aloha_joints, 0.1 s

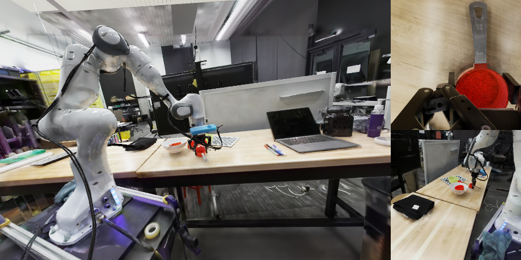R joints 19 22 -50 -136 30 147 -89, 418 -278 20, -1 -2 -100, -56 83 -1, 62. Camera -278 -554 342, 90 38 -23, 36 -93 -13
[0.332, 0.387, -0.872, -2.368, 0.522, 2.570, -1.553, 0.70]

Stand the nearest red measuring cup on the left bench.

[0.311, 0.395, -0.851, -2.353, 0.542, 2.560, -1.568, 0.24]
